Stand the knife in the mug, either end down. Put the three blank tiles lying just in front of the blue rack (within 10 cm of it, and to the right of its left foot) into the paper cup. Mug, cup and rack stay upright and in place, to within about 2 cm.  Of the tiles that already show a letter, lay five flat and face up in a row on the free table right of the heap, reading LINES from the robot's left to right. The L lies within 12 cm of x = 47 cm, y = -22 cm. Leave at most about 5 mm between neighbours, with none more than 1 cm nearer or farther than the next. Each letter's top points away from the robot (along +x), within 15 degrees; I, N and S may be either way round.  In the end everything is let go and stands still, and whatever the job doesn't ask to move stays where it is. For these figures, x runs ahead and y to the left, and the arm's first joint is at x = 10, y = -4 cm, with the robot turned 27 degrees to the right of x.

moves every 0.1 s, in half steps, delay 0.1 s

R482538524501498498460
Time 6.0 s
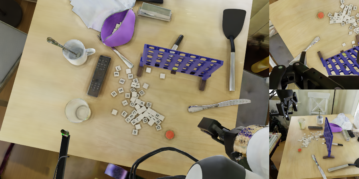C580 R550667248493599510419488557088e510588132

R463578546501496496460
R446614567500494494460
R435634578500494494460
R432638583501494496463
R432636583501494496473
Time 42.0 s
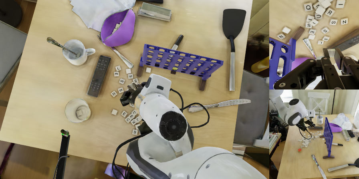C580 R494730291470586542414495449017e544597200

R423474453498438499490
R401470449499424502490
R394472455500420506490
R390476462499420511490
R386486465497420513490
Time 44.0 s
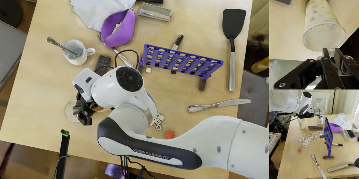C580 R448727270445583485513491401017e572630215

R502500499
R504500501
R506500500
R504500501
R504500499
R504500499
R504500499
R504500499
R504500499
R497522497
R491542496
R484560494
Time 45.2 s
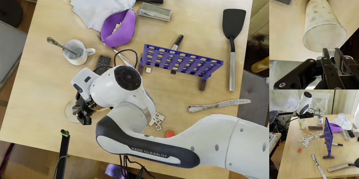C580 R448729270447583484513490401017e571631217

R474566497
R471552502
R472538506507500502490
R473526508507500502490
R475524507505502503490
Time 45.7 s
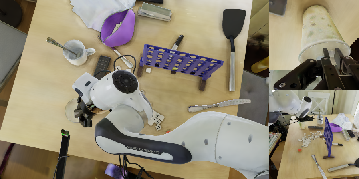C580 R447738269447583483513489402017e568632220

R479518506505502503490
R481512505
R481508505
R482506503
R482506503
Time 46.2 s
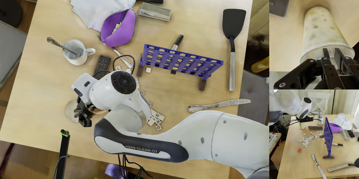C580 R447740269448584484513489401017e566633221

R482506503
R482504501
R485502498
R489500499
R494500500
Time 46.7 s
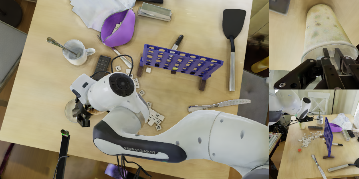C580 R444741269447584486513492401017e565633222

hold
hold
hold
R502498499501500502514
R502498499500500500511
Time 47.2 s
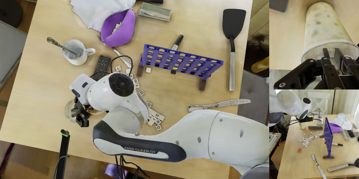C580 R444741269446583486512491401017e566634222

R504498499500500500511
R504498499
R504498499
R504498499
R504498499
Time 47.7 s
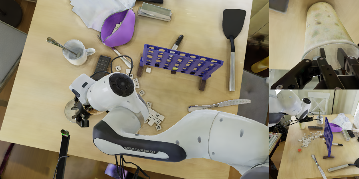C580 R444741269446583486512491401028e566634222

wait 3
R499498496
R499498496
R499498496
R499498496
R499498496
R510462499
R521428502
R547412514499512498500
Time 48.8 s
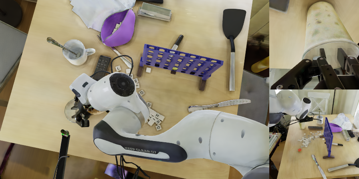C580 R444737270445582487512492401028e568633220

R572416519499524496500
R600460532498552492500
R617498540497574488500
R624526549499590488500
R629540553500596485500
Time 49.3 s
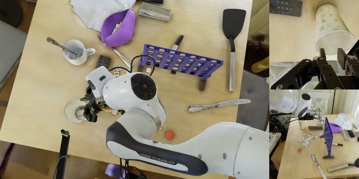C580 R460730279442581506475490404028e569621211

R633542558501600481500
R634536564500600479500
R632526571502600477500
R628512579502602477500
R625500583502604479500
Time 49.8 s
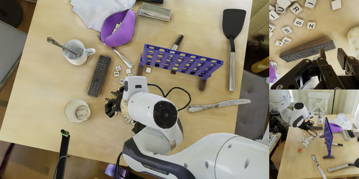C580 R481742287459586530428489432028e551607209

R623494582503606482500e286442491
R625498577502608485500e311470493
R632512571499612488500e330496502
R627532566497606490500e350522519
R614548568496598493500
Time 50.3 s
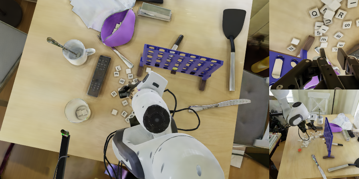C580 R504742300492588546401497487028e520601211

R576562564496570495500
R547580557495546497500
R525592551493524498500
R515598548493514496500
R512578534493508496500
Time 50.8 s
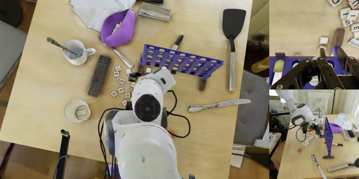C580 R512750309506588547402498518028e506607216

R508558523493504498500
R508540512493504498500
R508528506493502498500
R509524502493502498500
R508526498493502498500
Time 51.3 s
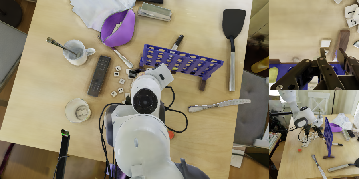C580 R512754312508588546402498519028e505613221

R508524498493502498500
R504520499
R502512499
hold
hold
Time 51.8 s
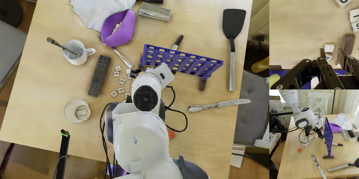C580 R513758312509590544402499521028e504614222

R498496499
R498494499
R499496498
R501496498
R501496498
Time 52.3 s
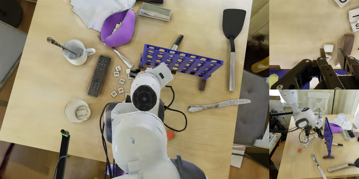C580 R513757312509589544402500520028e503615222

R501496498
R501496496
R499496496
R499496496
R500506500
R501512504501502502500
R502518508
R503524510
R503526512
R502530514501504502500
R501532518
R499530519
